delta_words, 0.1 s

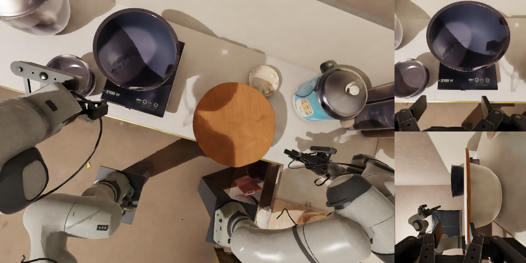R 529 774 -48, -91 0 42, -1 100 0, 50. L -250 548 128, 13 89 44, 96 0 -27, 88. Camera 932, 12 99 6, 99 -12 0

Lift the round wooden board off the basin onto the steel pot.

R left 8 down 6 away 5 tipaway 0 open 1
